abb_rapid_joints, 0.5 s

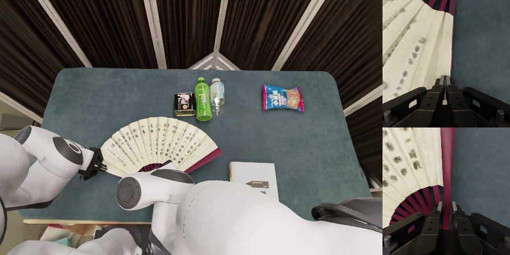R joints 49 6 8 -152 -34 151 98, 240 76 61, 20 -17 -97, -82 -57 -6, 12. L joints -10 2 33 -164 -35 153 113, 284 353 32, -4 -27 -96, -98 22 -2, 1. Camera 148 -7 852, 37 2 -93, 6 -100 1
T_ROB_R: MoveAbsJ [48.6,5.9,8.3,-151.5,-33.8,150.8,97.9], vmax, fine, tool0;
T_ROB_R: g_MoveTo 11.9;
T_ROB_L: MoveAbsJ [-10.3,2.3,32.8,-164.1,-34.9,153.3,113.5], vmax, fine, tool0;
T_ROB_L: g_MoveTo 1.3;

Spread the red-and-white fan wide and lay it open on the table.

T_ROB_R: MoveAbsJ [41.6,6.5,9.4,-154.3,-4.8,158.2,66.7], vmax, fine, tool0;
T_ROB_R: g_MoveTo 0.5;
T_ROB_L: MoveAbsJ [-4.2,-13.1,34.3,-166.8,-6.3,145.7,91.7], vmax, fine, tool0;
T_ROB_L: g_MoveTo 0.3;
